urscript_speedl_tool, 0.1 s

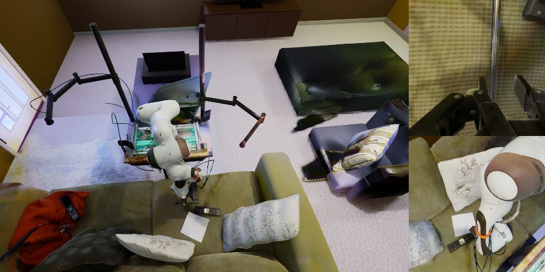R -147 1600 551, 1 100 1, 11 1 -99, 35. Camera 1648, 0 81 58, 100 0 0

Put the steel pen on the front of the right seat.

speedl(in_tool([-0.004, 0.002, -0.001, 0.00, 0.00, 0.00]), a=5)
rq_move(156)
